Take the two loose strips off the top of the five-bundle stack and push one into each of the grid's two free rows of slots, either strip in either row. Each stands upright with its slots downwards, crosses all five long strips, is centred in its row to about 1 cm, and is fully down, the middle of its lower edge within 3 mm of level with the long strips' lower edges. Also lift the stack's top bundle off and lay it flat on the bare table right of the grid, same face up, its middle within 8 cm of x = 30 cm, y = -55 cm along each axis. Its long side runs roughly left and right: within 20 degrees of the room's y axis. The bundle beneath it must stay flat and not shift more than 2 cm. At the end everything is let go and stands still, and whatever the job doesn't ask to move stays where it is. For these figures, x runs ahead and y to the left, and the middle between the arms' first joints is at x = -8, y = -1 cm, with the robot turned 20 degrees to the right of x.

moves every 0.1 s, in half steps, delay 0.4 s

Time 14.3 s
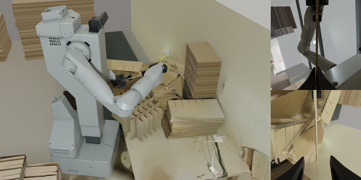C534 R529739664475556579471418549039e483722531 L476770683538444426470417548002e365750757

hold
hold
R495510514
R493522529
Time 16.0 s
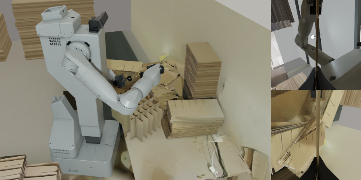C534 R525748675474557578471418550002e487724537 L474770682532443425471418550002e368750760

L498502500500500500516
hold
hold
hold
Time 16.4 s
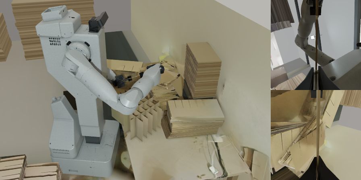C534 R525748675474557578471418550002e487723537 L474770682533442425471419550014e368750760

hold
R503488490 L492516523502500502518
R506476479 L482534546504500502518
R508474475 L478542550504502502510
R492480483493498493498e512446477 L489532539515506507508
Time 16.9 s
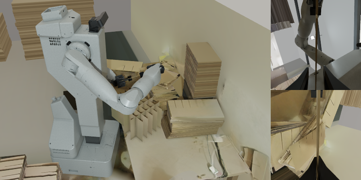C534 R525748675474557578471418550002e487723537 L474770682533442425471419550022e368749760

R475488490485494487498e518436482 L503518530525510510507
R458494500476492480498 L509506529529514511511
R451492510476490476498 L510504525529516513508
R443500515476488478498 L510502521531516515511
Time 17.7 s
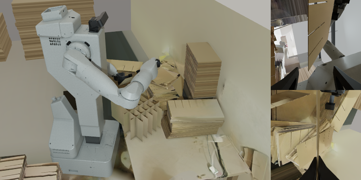C534 R519745671480572566459432561002e491709534 L474778695530465411483407531054e372738774

R439504518474488478498 L508500523529516515507
R437510516474488480498 L501504510517510511500
R439506518474488480498e528498562 L490502499505504506500e518476516
R463500513485492487498e514520541 L490504497e511486509
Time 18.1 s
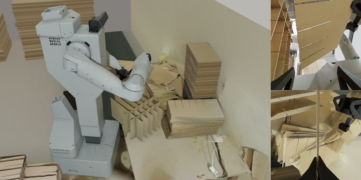C534 R508748673489586549446453570002e496700539 L478778700525489404494401510066e380725785

R459504518489492491498 L494502499
R462514505485494489498
R461508510485492487498e514514547
R473496512493492493498e505528532
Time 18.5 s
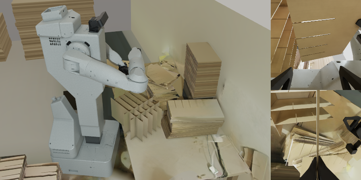C534 R498749675499595531436476573002e502695549 L479778703520500402499400500071e385718790

R477504512494496497498
R478512502490496497498
R476506506491496495498e504518528 Le511492507
R483500508493496493498e502518526 Le511492507
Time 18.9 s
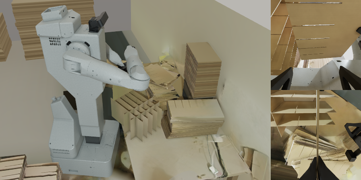C534 R492750676506597522432488572002e505697556 L478779702519501402501400500071e385717791

R479504508495496494498
R478508506494496497498
R482502506493496495498
R488500505
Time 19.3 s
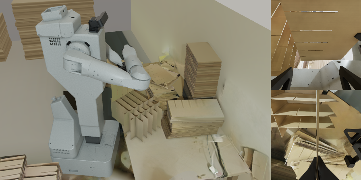C534 R489751676509598516430495571002e506699561 L478779703520501402500400499071e386717791

R494500503
hold
hold
hold
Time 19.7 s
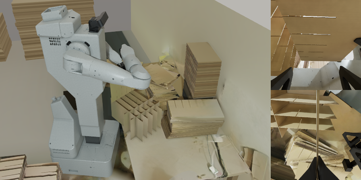C534 R486752677512598513429500570002e507700565 L478779703519501402500400499071e387716792

R498522500496502502498
R496542500493502507498
R496546500494500505498
R496542502
R498544502
R496554502e482562496
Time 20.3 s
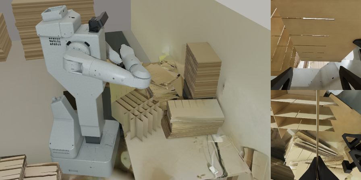C534 R486754677512599511429501570002e507701566 L478779703519501402500400499071e387716792

R498560500e475572494
R492560501
R494548499
R500522500
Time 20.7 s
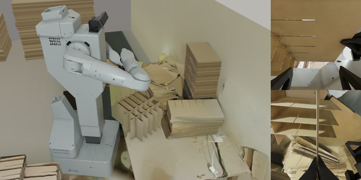C534 R486763677511599509429501570002e505706567 L478779703519501402500400499071e387716792

R500516502e482540496
R500520502e480546496
R494530501
R494526499
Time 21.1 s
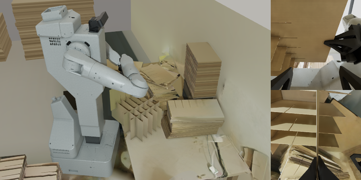C534 R485774677510599509429501570002e502717566 L478779703519501402500400499071e387716792

R500516502
R502514502e488524497
R500516500e486528497
R496518500
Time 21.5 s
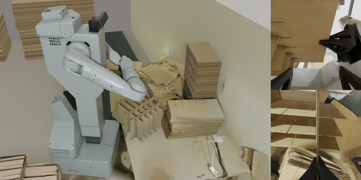C534 R485778677510599509429501570002e499723565 L478779703519501402500400499071e387716792

R498510500
hold
hold
hold
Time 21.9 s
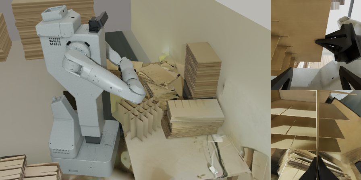C534 R485780677510599509429501570002e497726565 L478779703519501402500400499071e387716792

R504504504
R506510503502500502498
R509512505
R504510502
R502512502e488520499
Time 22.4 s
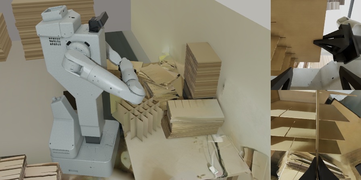C534 R485781677510599509429501570002e497727565 L478779703519501402500400499071e387716792

R500514502e486524499
R496518500
R498518498
R500516498
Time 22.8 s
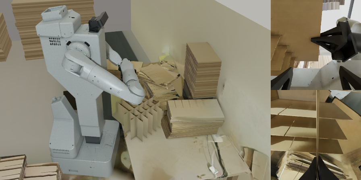C534 R487783678509599510429500570002e496728565 L478779703519501402500400499071e387716792

R500516498
R498516500
R498514500
R498508500e490516499
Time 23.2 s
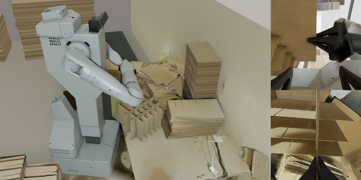C534 R487785678509599510429500570002e494731565 L478779703519501402500400499071e387716792

Re492514499
R496502500
hold
hold
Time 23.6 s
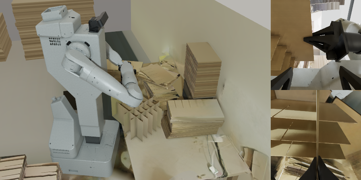C534 R487788678509599510429500570002e493733565 L478779703519501402500400499071e387716792

hold
R502522500
R502544500
R500558498
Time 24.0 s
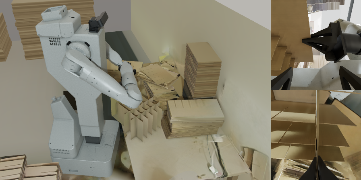C534 R486789678509599510429499570002e492735565 L478779703519501402500400499071e387716792

R494564497e464550497
R494560499e460552498
R490562499
R490550499
R496536498
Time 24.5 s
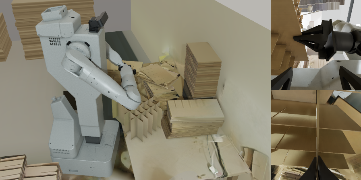C534 R488796678510599510428500570002e490738564 L478779703519501402500400499071e387716792

R498518498e482520500
R498508498e486516499
R492506501500502502516
R496502500500500500516
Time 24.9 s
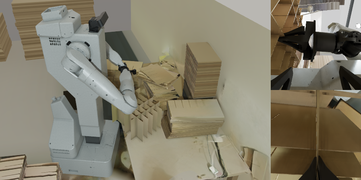C534 R487806678509599510429500570002e484745564 L478779703519501402500400499071e387716792

R498500500500500500513
hold
hold
hold
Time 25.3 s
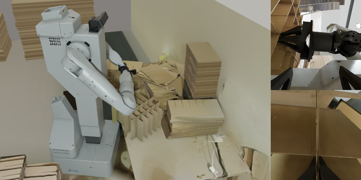C534 R487808678509599510429499570010e482747564 L478779703519501402500400499071e387716792

hold
R500500500500500500483
R500500500500500500483
R498500500500500500495
hold
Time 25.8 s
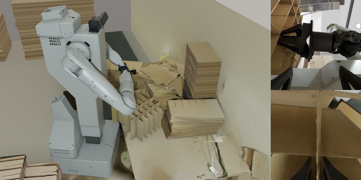C534 R487808678509599510429499570017e482747564 L478779703519501402500400499071e387716792

hold
hold
R500502500500500500516
R500500500500500500516
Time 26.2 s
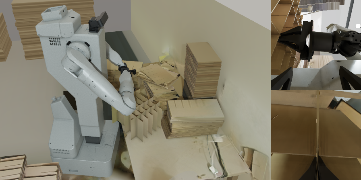C534 R487808678509599510429500570002e482747564 L478779703519501402500400499071e387716792

R500500500500500500513
hold
hold
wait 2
R498470500 L518500502502486502500
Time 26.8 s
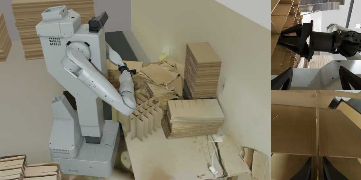C534 R487808678509599510429500570016e482747564 L478779703519501402500400499071e387716792

R498440500 L534500503502472504500
R500444504 L524500502500476504500
R522442496506502501500 L522500502500478504500
R527440486510504505500 L532504501503472506500e442540457
R522452482509504505500 L526500500500476504500e442546453
R532456475513504507500 L528498501500474502500e439548447
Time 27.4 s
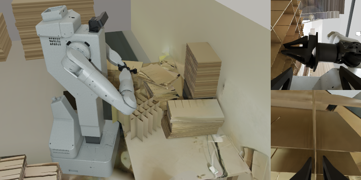C534 R485802678508599509429499570016e484745563 L483778703530502405501400499071e383718790

R536452473517506513500 L534496503500472502500
R539454464517508513500e504456435 L532496501500474502500
R543454464517508513506e508448435 L532496501502474504500e455546444
R549444463517508513506 L534496501502474504500e450558430
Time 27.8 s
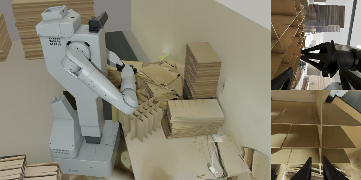C534 R490791676505599516431492571016e486740558 L488779704545505411505400497071e374723784

R545446468517508511500 L536492503498470502500e451562422
R541454464517508511500 L538494503498470502500
R537452467519506514500e499444442 L536496503500472504500
R533458467517506515500e503438446 L532496503502476504500e471552426
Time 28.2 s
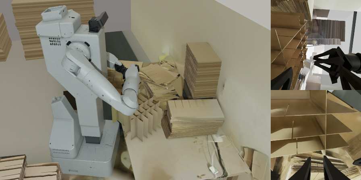C534 R496782671496595529436475572020e486734547 L493780704559509420509401496071e367730776

R551444467517508511505e501440450 L534494501502474502500e470562408
R559434469519510510505 L541494504500466502500e471568398
R544452474517508511500 L536496501500470502500e480556411
R536456481517508515500 L536494499500472502500
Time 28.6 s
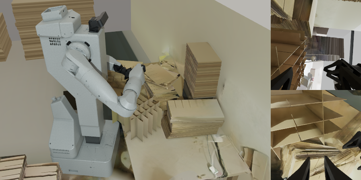C534 R502772666487589543442458570021e484728537 L500780705574511433513401497071e359739763

R535454483520508518500e497460470 L539496505502470504500
R531460487517506513500e504454476 L532494503502476502500
R545448484517508509507 L534492501502476502500e503546423
R548434494523510514507 L538498503503470506500e508552407
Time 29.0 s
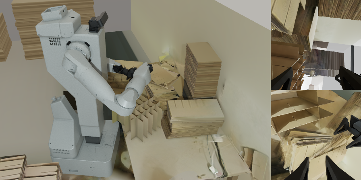C534 R511760662484582555450445567025e483719529 L507780706585514449516401499071e355749748

R532458495515506513500 L532494501500474502500e509544421
R532464493515506513505e503472490 L534488497498474500500
R534450497522508516500e503470488 L539496505502470504500
R534452495515508509500 L531498505502476504500
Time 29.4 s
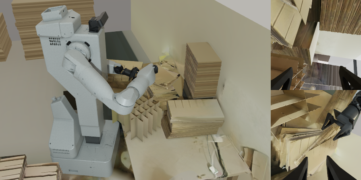C534 R517750660478570568460430559029e483714525 L513780707592519466520402499071e356756738

R526472494506504501500 L538490501500476500500
R506496495 L542494502502468504500
R496504500e506474495 L547496504503462506500e550546407
R496502500e508466495 L552490499502462504500e559548402
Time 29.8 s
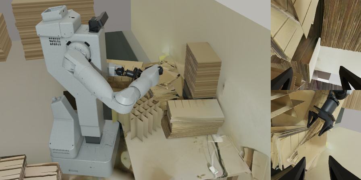C534 R523742660474558577471419551035e483711523 L519780708596522485522403502071e358764724

R506494497 L534492501500476500500
R510480501 L530496499498480502500
L527502508502476504500
R494510499e506474495 L529504505502476504500
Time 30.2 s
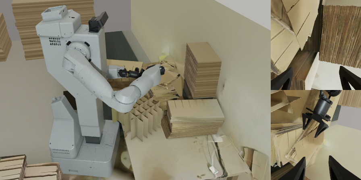C534 R524742660473556578473418550035e483708523 L527779709597525508525403505071e365771711

R496508498e506472495 L523494492498488500500e532514493
R506496497 L518496498500490502500e527510510
R508486501 L517498507504490502500
L517498507502488502500
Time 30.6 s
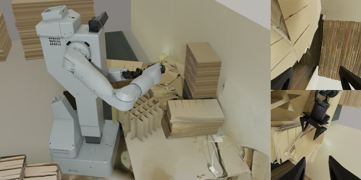C534 R525739660474556579472418549035e484705523 L532779710593527525526404508071e373776701

R496508500 L518500500500488502500
R496506500 L518498500500486502500e534512499
L518500498500488502500e533510507
L514498499
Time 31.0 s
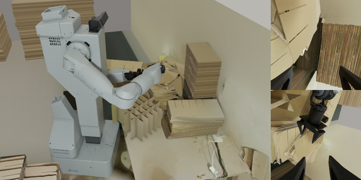C534 R525738660475556579471418549035e485702522 L535779709591528532526404510071e378778699

Re502488498 L508496503
Re502488498 L502500504
hold
hold
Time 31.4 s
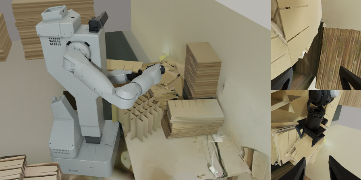C534 R525740660474556579472418550035e485702522 L538779708587529539526404513071e383780697

hold
hold
hold
hold
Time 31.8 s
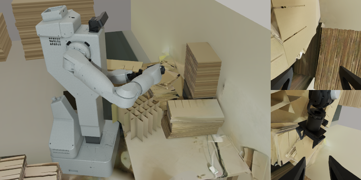C534 R525740660474556579472418550035e485701522 L539778708587529539526404513071e385780697

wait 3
L503524506
L507548511
L515554515
L521540512
L531518511e528508518
L539502513e538510521
L541496514
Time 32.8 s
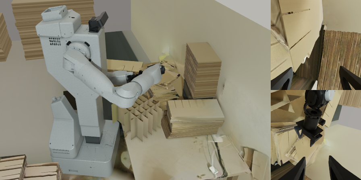C534 R525740660475556579472418550035e485701522 L540784711587529540526404512071e385780698

L535496513
L527500508
L514502501
L506500497
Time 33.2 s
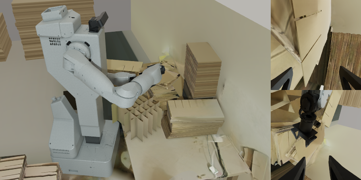C534 R525740660475556579472418550035e485701522 L545789714587530540527405512071e389781700

L497490494505502490474
L493482493510502477474
L487486491510500475460
L481500492508500479476
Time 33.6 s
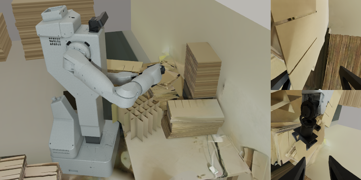C534 R525740660475556579472418550035e485701522 L549789716587529541527404512071e393782701

L487502493505500488470
L493504495502500498484
L500502496
hold
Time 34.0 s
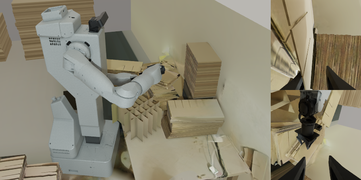C534 R525740660475556579472418550035e485701522 L549784716590511542510401504024e391782701

L500498496
L500496496
hold
hold
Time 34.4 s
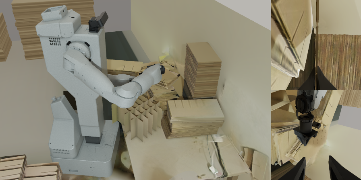C534 R525740660475556579472418550035e485701522 L547785716590509542508400503002e389781700

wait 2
L479476490497516492499
L458452480495530486499
L440446479496534482499
L438464485499534484499
L442480481497534484499
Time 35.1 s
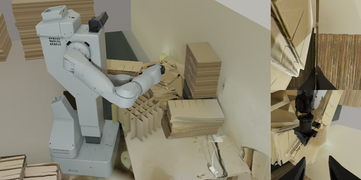C534 R525740660475556579472418550035e485701522 L547785715591508541507400503002e388781700

L442490477497534486499e438466546
L442496479497534486499
L444498479495534484499
L444500479497536484499
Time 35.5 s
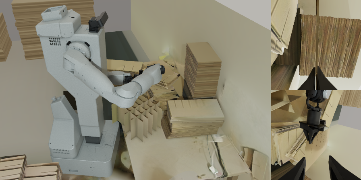C534 R525740660475556579472418550035e485701522 L537774709598496517495400507002e375776709

L444502479497536486499
L444504481497534486499e472468549
L444504481497534486499e478472544
L446500481495534484499
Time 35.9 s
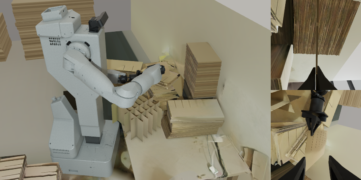C534 R525740660475556579472418550035e485701522 L526772703598484493485402513002e365770718

L446500477495534484499
L446502479497534484499
L446502479499536484499
L446502477499536486499
